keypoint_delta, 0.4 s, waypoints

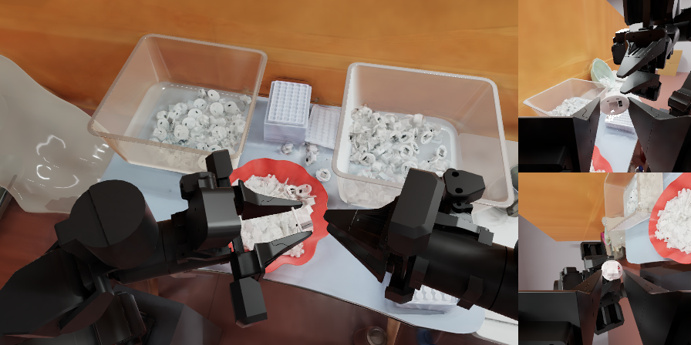R 82 333 124, -84 30 46, 28 95 -13, 24. L 41 348 135, 97 8 24, 24 4 -97, 31. Camera 636, 0 87 49, 100 1 0

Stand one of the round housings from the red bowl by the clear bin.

R501500500499495500501504499 L497526535478560553465551538
